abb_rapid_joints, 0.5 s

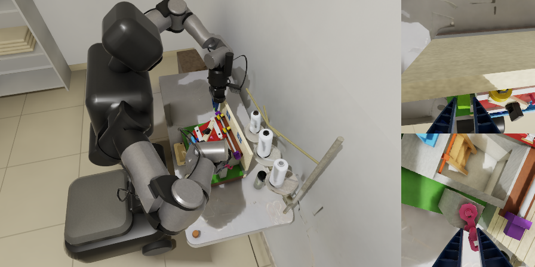R joints -52 -89 70 -134 126 -46 42, 334 -205 166, 34 26 -90, 77 47 42, 17. L joints -96 55 -92 -97 104 63 30, 371 101 196, -3 -12 -99, 2 -99 12, 19. Camera 115 -677 1085, 14 58 -80, 97 -23 0
T_ROB_R: MoveAbsJ [-52.3,-88.5,69.8,-133.8,126.5,-46.0,42.4], vmax, fine, tool0;
T_ROB_R: g_MoveTo 16.7;
T_ROB_L: MoveAbsJ [-95.9,55.1,-92.0,-96.8,103.7,63.4,30.5], vmax, fine, tool0;
T_ROB_L: g_MoveTo 19.4;

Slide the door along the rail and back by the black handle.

T_ROB_R: MoveAbsJ [-55.5,-95.2,68.8,-141.9,120.6,-49.6,35.3], vmax, fine, tool0;
T_ROB_R: g_MoveTo 20.1;
T_ROB_L: MoveAbsJ [-102.2,47.9,-92.4,-103.1,102.0,65.9,13.1], vmax, fine, tool0;
T_ROB_L: g_MoveTo 27.8;
